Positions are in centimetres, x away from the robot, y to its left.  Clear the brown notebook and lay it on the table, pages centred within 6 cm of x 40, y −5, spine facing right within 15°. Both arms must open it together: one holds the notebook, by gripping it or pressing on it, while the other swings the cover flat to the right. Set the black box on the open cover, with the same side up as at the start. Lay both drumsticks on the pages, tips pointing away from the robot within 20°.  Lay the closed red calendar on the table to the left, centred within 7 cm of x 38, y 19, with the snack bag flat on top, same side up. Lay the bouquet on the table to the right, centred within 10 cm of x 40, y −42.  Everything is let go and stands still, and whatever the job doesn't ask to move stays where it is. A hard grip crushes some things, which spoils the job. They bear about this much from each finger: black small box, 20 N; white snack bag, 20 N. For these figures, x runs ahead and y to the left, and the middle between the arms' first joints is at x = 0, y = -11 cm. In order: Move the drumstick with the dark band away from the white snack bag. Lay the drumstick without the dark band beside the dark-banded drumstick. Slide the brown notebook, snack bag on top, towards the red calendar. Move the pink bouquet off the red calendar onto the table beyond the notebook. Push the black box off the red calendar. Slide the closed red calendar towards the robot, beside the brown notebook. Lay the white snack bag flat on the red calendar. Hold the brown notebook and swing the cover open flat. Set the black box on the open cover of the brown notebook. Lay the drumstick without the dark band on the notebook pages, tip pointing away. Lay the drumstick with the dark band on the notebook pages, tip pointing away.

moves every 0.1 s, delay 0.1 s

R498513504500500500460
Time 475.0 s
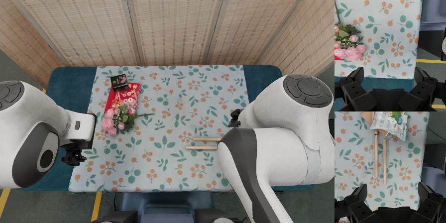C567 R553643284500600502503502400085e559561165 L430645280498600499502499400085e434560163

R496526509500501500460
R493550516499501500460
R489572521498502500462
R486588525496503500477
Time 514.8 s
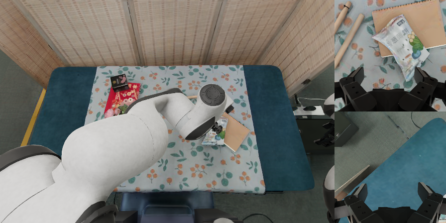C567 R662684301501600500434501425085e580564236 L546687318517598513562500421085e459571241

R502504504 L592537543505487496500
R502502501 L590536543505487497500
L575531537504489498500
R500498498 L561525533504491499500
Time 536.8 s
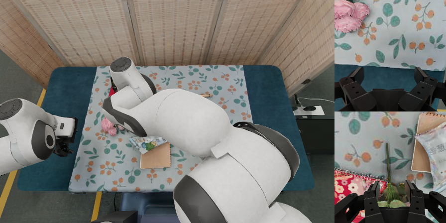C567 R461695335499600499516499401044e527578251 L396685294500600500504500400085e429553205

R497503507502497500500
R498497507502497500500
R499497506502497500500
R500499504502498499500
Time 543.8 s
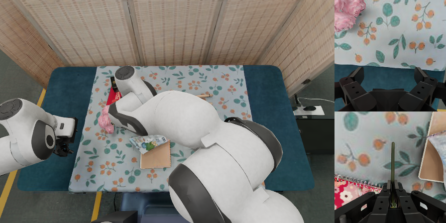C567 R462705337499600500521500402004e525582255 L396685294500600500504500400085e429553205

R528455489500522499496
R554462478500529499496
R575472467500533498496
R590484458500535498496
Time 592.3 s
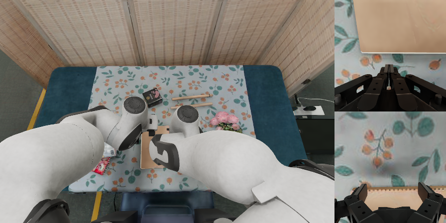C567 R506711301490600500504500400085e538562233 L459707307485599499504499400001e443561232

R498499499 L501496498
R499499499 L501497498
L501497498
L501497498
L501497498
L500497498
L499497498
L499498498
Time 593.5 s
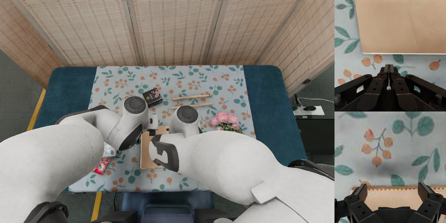C567 R506711301490599500504500400085e538562233 L460706307485599499504500400001e443560231

hold
hold
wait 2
R498506500 L500508501
R497513499 L500515501500501500499
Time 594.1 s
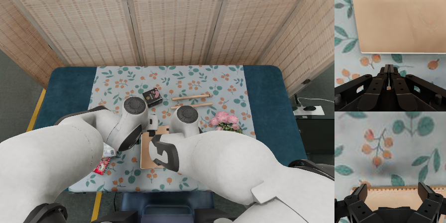C567 R506711301490599500504500400085e538562233 L460706306485599499504500400001e443560231

R496518499 L500520501
R496519500 L500520503
R496521501 L501522505
R497521502 L501522506
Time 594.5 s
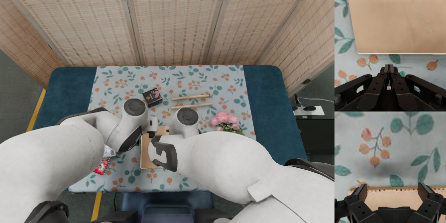C567 R505713300489599500503501400085e537562234 L459708305485599498504499400001e443561232

R498520504 L501522507
R498520505 L501521507
R498517505 L501518507
R497517506 L502517508
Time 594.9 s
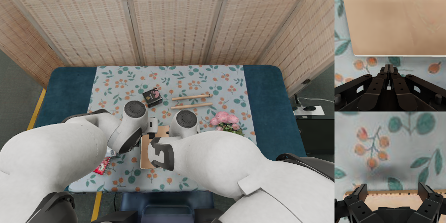C567 R506716299490600500503501400085e535564236 L459711305485599498504499400001e444562234

R497517507 L502517508
R497516507 L502516509
R497514508 L502514509
R496512508 L502512509
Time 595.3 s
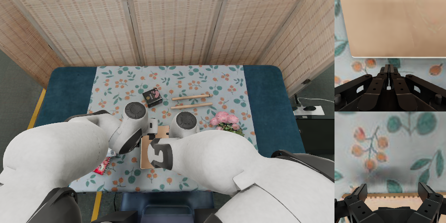C567 R506718299490600501503501400085e534564237 L459713304485599498504499400001e444563235

R496510508 L502511509
R496510508 L502510509
R496510507 L502510509
R497510507 L502510508
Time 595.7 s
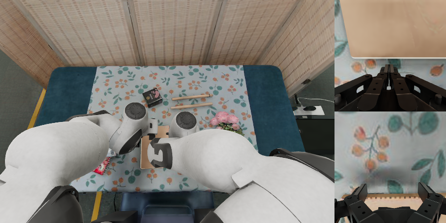C567 R505719299490600500504501400085e534565238 L459714305485599499504499400001e445563236

R498508505 L502508507
R499505503 L501505505
L501502503
L500498501
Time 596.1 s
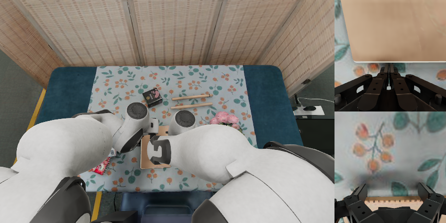C567 R505721301490599499504500400085e533567241 L460717307485599499503499400001e446565239

L500497499
L499496498
L499496498
L499497498
L499497498
L499497498
L500497498
L500497498
L499497497
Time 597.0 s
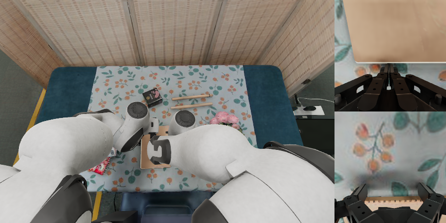C567 R505721301490599499504500400085e533567241 L460717307485599499503500400001e446565239

L499498497
L499499496
L499500497
L499500498
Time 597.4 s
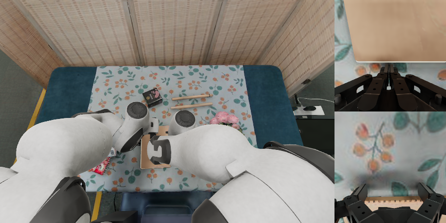C567 R505721301490599499504500400085e533567241 L460716307485599499503500400001e446565239

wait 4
R498498499 L502500500
R496498499 L504500501
R494498499 L505500501
R492498499 L507500501
R490498499 L508500501
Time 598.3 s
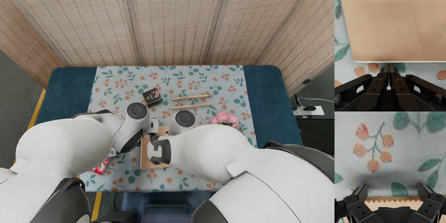C567 R505721301490599499504500400085e533567241 L460716307485599499503500400001e446565238

R488498499 L509500501
R488498499 L509500502
R490499497 L510500502
R494499497 L508500502
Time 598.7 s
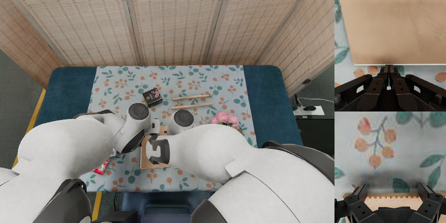C567 R503721302489599500505500400085e533567241 L461716306485599499503500400001e446565238

R495499497 L508500503
R495499497 L508500503
R495499497 L508500503
R495499497 L508500503
R495499497 L508500503
R495499497 L508500503
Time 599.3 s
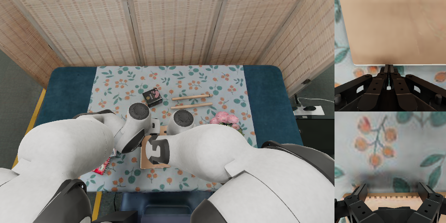C567 R503721302489599500505500400085e533567241 L461716306484599499503500400001e446565238

R495499497 L508500503
R495499497 L508501503
R495499497 L507501503
R495499496 L507501503
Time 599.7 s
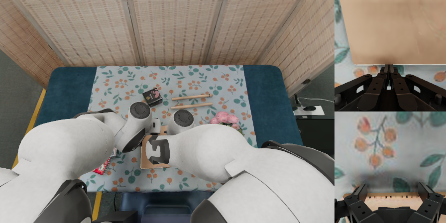C567 R503721302489599500504500400085e533567241 L462716306484599498504499400001e446565238

R495499496 L507501503
R495499496 L507501503
R495499496 L507501503
R495499496 L507501503
R495499496 L507499503
R495499496 L507496503
R495499496 L507493503
R495499496 L508490503
R495499496 L508484503
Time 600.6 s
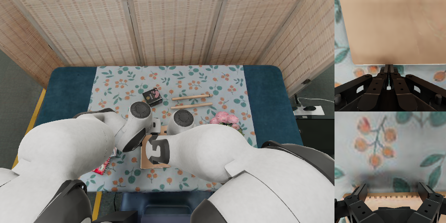C567 R503721302489599500504500400085e533567241 L462715306483599498504499400001e446565238

R495499496 L509480503
R495499496 L511477503502500497499
R495499496 L512475503502500495499
R495499496 L514473502502500492499
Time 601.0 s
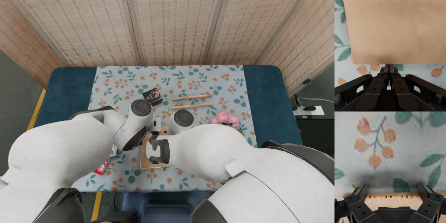C567 R503721302489599500503500400085e533567241 L462711307482598498504499400001e445563235

R494499496 L516472500501500488499
R494499496 L518471499501501481499
R493499495 L520471498501501476499
R492499495 L523474498502501472499
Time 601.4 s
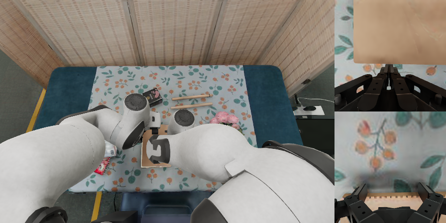C567 R504721302490599500502500400085e533567241 L465703308492600498505498400001e443560229

R492499495 L526477498504501471499
R492499495 L526485498504501475499
R492499495 L520493496503502481499
R495499496 L509497497502501486499
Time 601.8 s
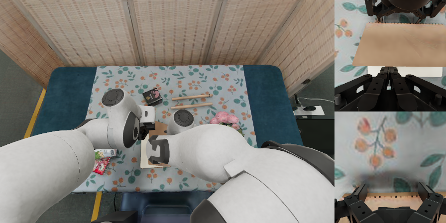C567 R503721302489599500504500400085e533567241 L475694308520598499504498400001e440557223

R499499497 L500498499502501489499
R501499499 L493499500502500492499
R503499499 L493499500502500493499
R503499499 L495498500502500493499
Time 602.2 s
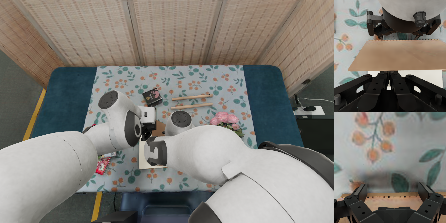C567 R501721301489599500505500400085e532567241 L479693308530595500504499400001e441557223

R503499499 L497498500501500493499
R503499499 L497498500501500493499
R503499499 L494498500501500494499
R503499499 L492499501501500496499
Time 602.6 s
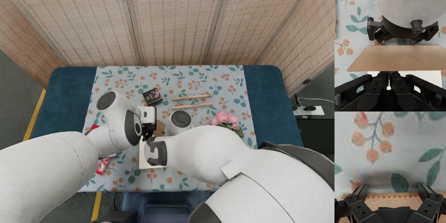C567 R501721301490599500504500400085e532567241 L482693307534594500504499400001e441557223

R502499499 L490499501501500497499
R502499499 L489499501501500497499
R501499499 L489500501501500497499
L489500501501500497499
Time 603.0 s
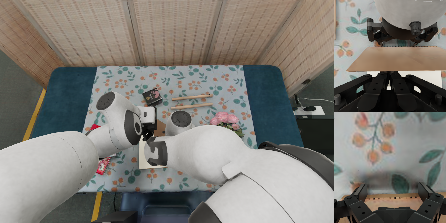C567 R502721301490599500504500400085e532567241 L482693307536593500504499400001e441557223

L489500500
L492500499
L496500498
L500500497
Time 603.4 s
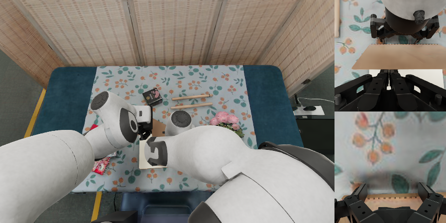C567 R502721301490600500504500400085e532567241 L479693308538593501504499400001e440557223

L501500496
L501500497
hold
hold
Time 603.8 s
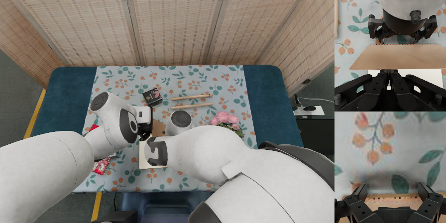C567 R502721301490600500504500400085e532567241 L479693307538593501504499400001e440557223

hold
hold
hold
R505486500501493501483
R509473500503485501483
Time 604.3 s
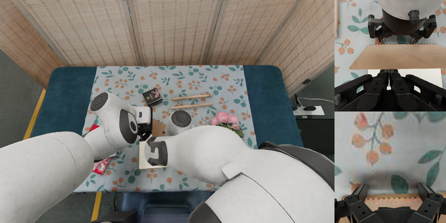C567 R502721301490600499504500400085e533567240 L479692307538593501504499400001e440557222

R511457497504475502484
R513446493505468503500
R509445487506462504500
R505448482507458504500
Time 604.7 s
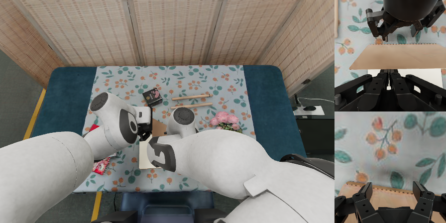C567 R504712300490599500528502404068e538562234 L479692307538593501504500400001e440557222

R498454475508456504500
R493460470508455503500
R490464468508455503500
R489465468508455503500
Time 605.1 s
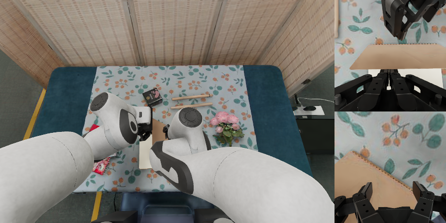C567 R503698293486599500566510425068e547555220 L479692307538593501504500400001e440557222

R489465469508455503500
R488464469508455503500
R486464469508455503500
R484465470509455503500
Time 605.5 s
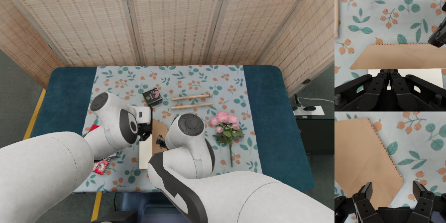C567 R500689284484599499592515463068e553553208 L479692307538593501504500400001e440557222

R477471475508463503500
R471478480507471503500
R464490488505482502500
R459499494503490501500
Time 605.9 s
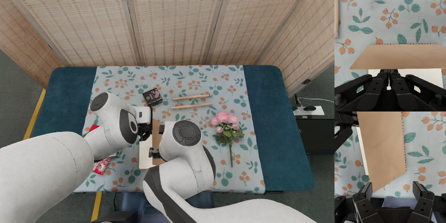C567 R493681275481598498598519498068e559552198 L479692307538593501504500400001e440557222

R466510500502495500500
R472518506
R479526510
R483530511
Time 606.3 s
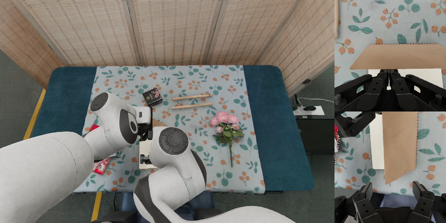C567 R487682272482598499598518505068e558552199 L479692307538593501504500400001e440557222

R489532511
R493533510
R502524510
R511515510
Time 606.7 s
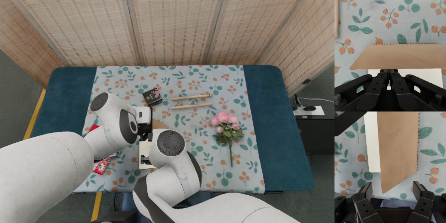C567 R487690272483599499598517504068e552552205 L479692307538593501504500400001e440557222

R518506510
R522500510502500503500
R516497510502500503500 L487503500
R510495508502500503500 L474504499
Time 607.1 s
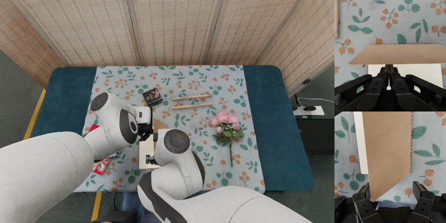C567 R492693273484599497599516504068e551553207 L479692307538593501504500400001e440557223

R503495507503500503500 L471521499500500504499
R500495505502499503500 L472537499500500507499
R499496505502499503500 L482549499500501510499
R499496505502499503500 L490555500499501511499
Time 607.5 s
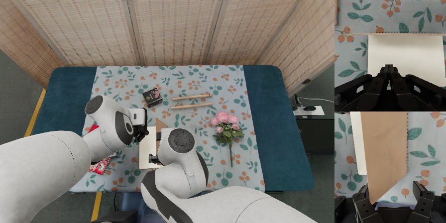C567 R494693274483599497598517504068e553553207 L472698307534594503506500400001e439558225

R499497505502500502500 L497546501499502509499
R500498505 L502533502499502506499
R500499502 L504520505499502503499
L504512508
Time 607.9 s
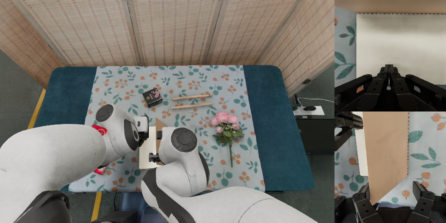C567 R494692275481598499598519504068e553553206 L469712305527596501506500400001e442562235

L504509509
L504509508
L504507507
L504505506
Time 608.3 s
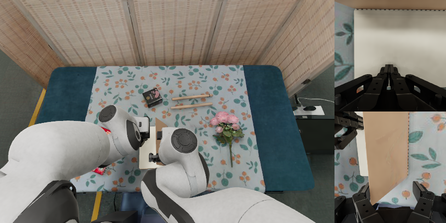C567 R493692275481598499598519505068e553553206 L469715306526597501506499400001e442564238

L504504506
L504504506
L504504506
L504504506
L503504506
L502504504
L500504503
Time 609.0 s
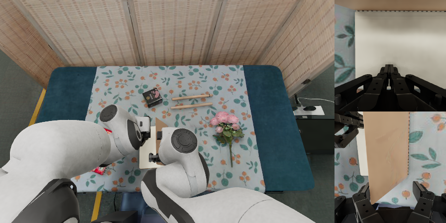C567 R493692275481598499598519505068e553553206 L470715307526597501505500400001e442564239

L499504501
L499504501
L499504501
L499504501
L499504501
L499504501
L499504501
L499504501
L499504501
R507493501500500503466 L499504501
R515486501500500506466 L499504501
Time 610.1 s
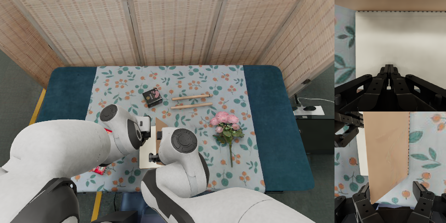C567 R493692275481598499598519504068e553552206 L470715307526597501505500400001e442564239

R530485501500499509467 L499504501
R542486500499499511482 L499504501
R537489497499498509500 L499504501
R535495495499498514500 L499504501
